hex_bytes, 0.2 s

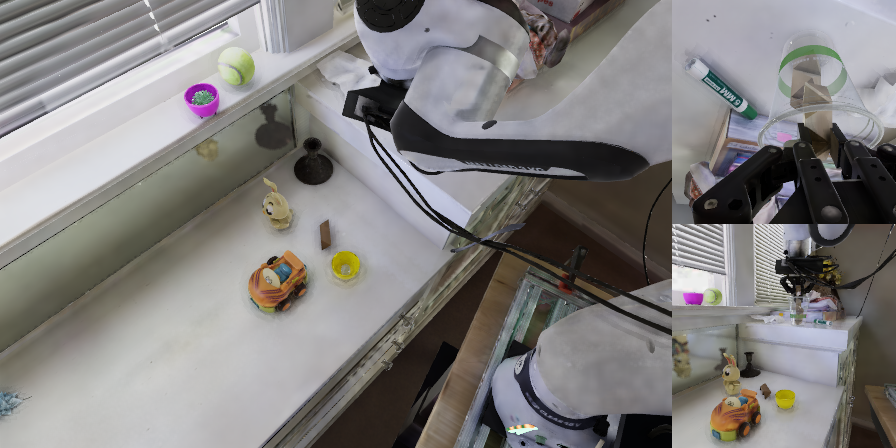R 145 510 576, 27 80 53, -90 2 43, 21. Camera 828, 1 86 52, 100 -1 0

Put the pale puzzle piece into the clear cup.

7FF7FD807805807804FFD
